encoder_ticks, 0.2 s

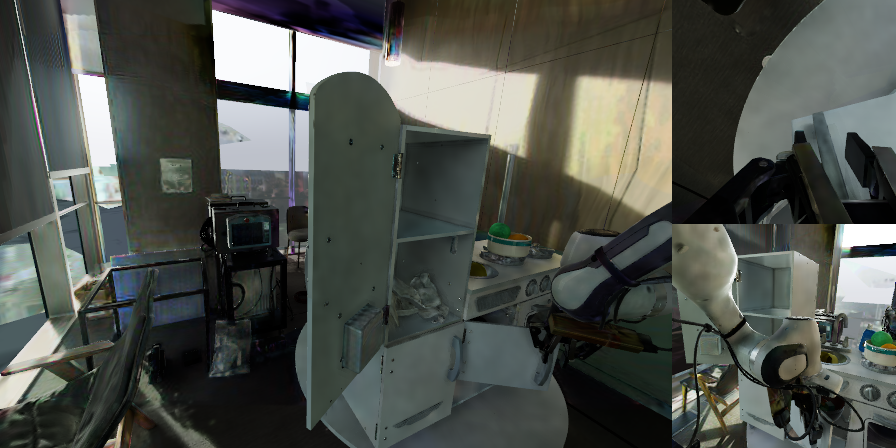R joints -16 -16 -26 -160 -20 154 26, 321 -257 299, 11 -13 -99, 77 64 0, 35. Camera 47 490 759, 87 -43 -23, -44 -90 3
1871,1865,1755,226,1820,3803,2348,35

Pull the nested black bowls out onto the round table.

1870,1840,1756,232,1819,3774,2337,34
